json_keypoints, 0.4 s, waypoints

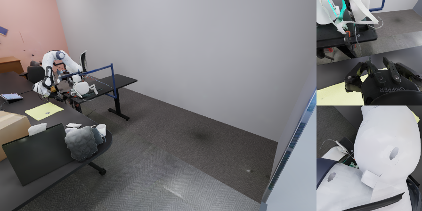R 357 262 75, -67 11 -73, 17 99 -1, 49. Camera 995 2443 1024, -67 -57 -47, -65 76 0
{"arm": {"points": [437.5, 249.0, 163.1, 350.9, 228.0, 75.7, 362.5, 295.8, 75.0]}}

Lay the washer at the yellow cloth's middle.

{"arm": {"points": [277.6, 235.5, 145.8, 200.4, 190.5, 58.8, 190.4, 257.8, 59.5]}}
